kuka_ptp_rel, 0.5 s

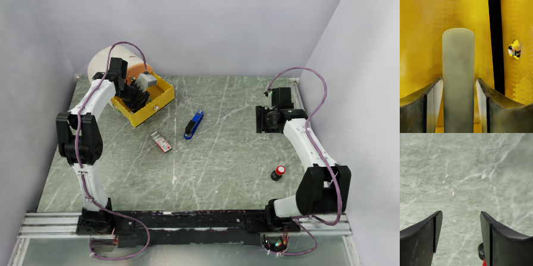R joints 3 80 63 -39 1 0, 332 -294 138, 56 1 -83, 2 -100 0, 48. L joints -6 116 99 -49 23 41, 454 211 117, 34 -45 -82, -79 -61 0, 41. Camera -186 4 948, 52 -4 -85, -2 -100 4

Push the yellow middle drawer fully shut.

L: PTP_REL {A1 -0.17, A2 1.49, A3 14.34, A4 -12.77, A5 0.01, A6 -0.21}
L: GRIP(40.6)
